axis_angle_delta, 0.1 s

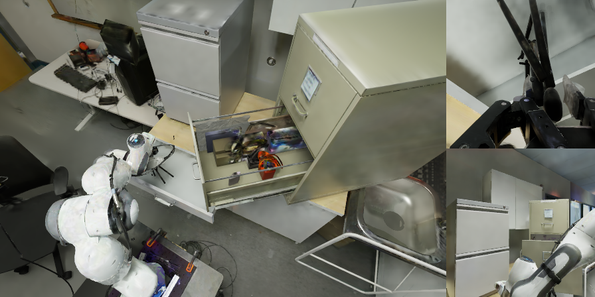R 470 357 57, 21 34 -91, -85 53 0, 33. Camera 102 -346 1116, 49 28 -82, 50 -87 0

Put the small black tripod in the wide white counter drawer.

position: -0.1 0.4 -0.1; rotation: 0.89 -0.45 0.09 0.3; gripper: 0.0
